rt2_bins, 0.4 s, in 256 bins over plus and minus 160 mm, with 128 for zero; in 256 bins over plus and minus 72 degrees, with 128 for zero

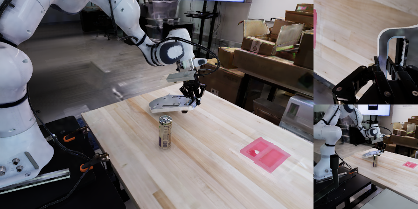R 695 -70 95, 14 -31 -94, -33 88 -34, 20. Camera 89 -610 560, 49 70 -52, 82 -57 0

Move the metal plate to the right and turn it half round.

0 82 123 106 138 131 105 254
